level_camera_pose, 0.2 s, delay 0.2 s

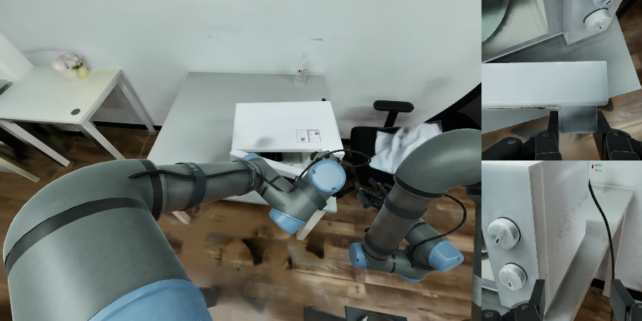R 419 735 357, -26 31 91, 96 0 28, 52. L 206 692 322, 15 93 34, 92 0 -40, 28. Camera 919, -6 83 55, 100 8 0
R605684339474531591596500528052 L552673330515593534592500460028

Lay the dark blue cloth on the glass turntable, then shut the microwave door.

L555673337513593536595500467000
